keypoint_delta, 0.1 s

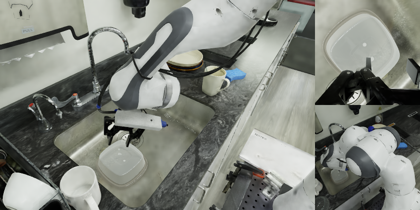R -108 552 451, -30 94 -18, -93 -33 -18, 57. Camera 542, 3 64 77, 100 -5 0

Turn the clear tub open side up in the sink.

R517507511522501501500510537
